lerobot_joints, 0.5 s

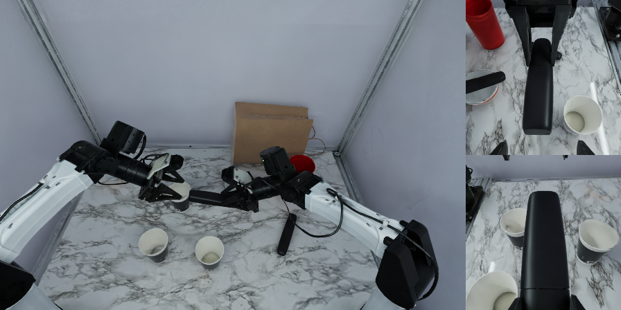R joints 37 101 84 -24 -46 -30, 303 -25 250, 0 89 -45, 100 -1 -1, 33. L joints -27 98 102 -61 46 47, 299 104 305, 1 -81 -59, -100 -1 0, 51. Camera -88 -29 853, 68 -2 -73, -1 -100 2
{"right_j1.pos": 36.7, "right_j2.pos": 101.1, "right_j3.pos": 84.1, "right_j4.pos": -23.6, "right_j5.pos": -45.8, "right_j6.pos": -30.1, "right_grip.pos": 35, "left_j1.pos": -27.2, "left_j2.pos": 98.4, "left_j3.pos": 102.4, "left_j4.pos": -61.1, "left_j5.pos": 45.9, "left_j6.pos": 47.0, "left_grip.pos": 54}

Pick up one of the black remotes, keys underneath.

{"right_j1.pos": 36.7, "right_j2.pos": 101.3, "right_j3.pos": 85.0, "right_j4.pos": -24.5, "right_j5.pos": -46.0, "right_j6.pos": -30.5, "right_grip.pos": 0, "left_j1.pos": -26.7, "left_j2.pos": 99.2, "left_j3.pos": 103.0, "left_j4.pos": -61.5, "left_j5.pos": 48.3, "left_j6.pos": 47.6, "left_grip.pos": 53}
